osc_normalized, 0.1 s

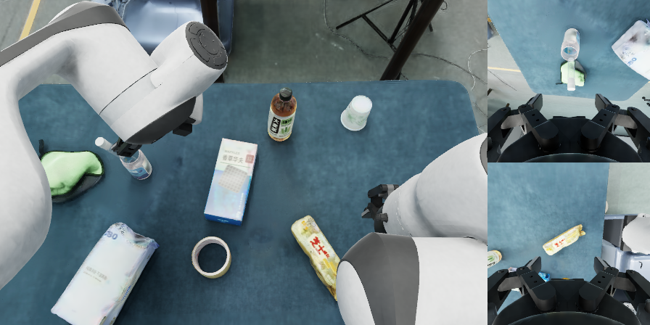R 332 -250 316, -1 2 -100, -100 2 1, 85. L 573 203 278, 7 62 -78, -100 0 -9, 85. Camera 242 -46 883, 38 0 -92, -1 -100 -1

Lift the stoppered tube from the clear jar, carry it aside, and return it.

[0.000, 0.000, 0.000, 0.000, 0.000, 0.000, -1.00, 0.000, 0.000, 0.004, 0.000, 0.000, 0.000, -1.00]
